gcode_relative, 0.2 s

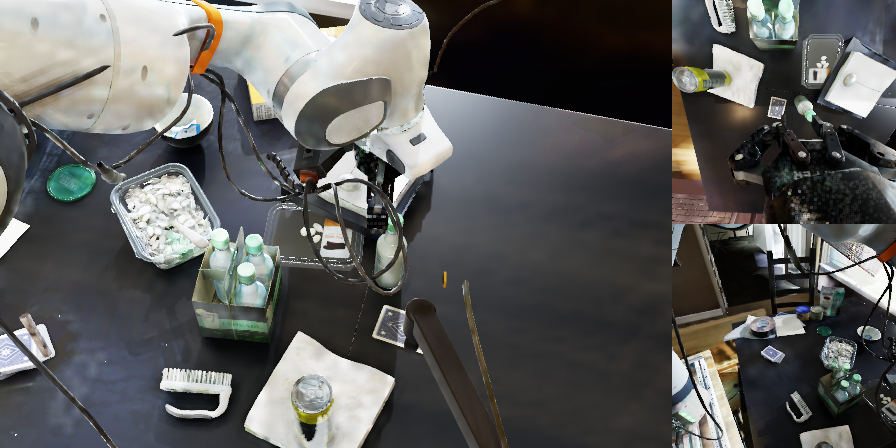R 527 -419 236, 1 -2 -100, 100 -5 2, 50. Camera -89 -400 1037, 59 4 -80, 7 -100 0

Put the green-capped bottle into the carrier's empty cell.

G91 G1 X10.9 Y-4.6 Z-14.0 A0.7 B0.1 C-0.4 S50.2
